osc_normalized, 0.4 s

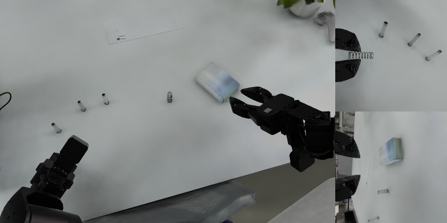R 471 -201 171, 75 24 -62, -31 95 0, 34. L 466 292 50, 57 -4 -82, -63 -66 -41, 14. Camera 163 79 888, 40 -11 -91, -27 -96 0

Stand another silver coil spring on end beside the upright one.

[0.000, 0.000, 0.000, 0.000, 0.000, 0.000, 0.25, 0.176, -0.433, 0.060, 0.552, -0.041, -0.560, 1.00]
